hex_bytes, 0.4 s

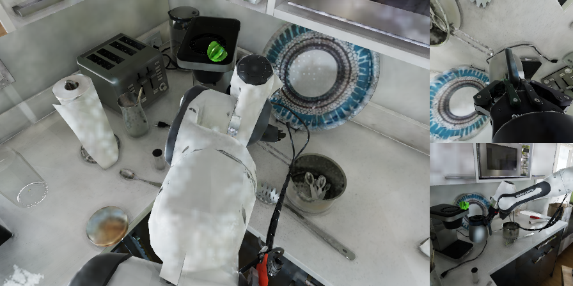R 89 614 599, 4 87 49, -99 -3 14, 23. Camera 823, 0 78 63, 100 0 0

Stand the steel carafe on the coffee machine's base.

8C492E7D48217FF82FFFF
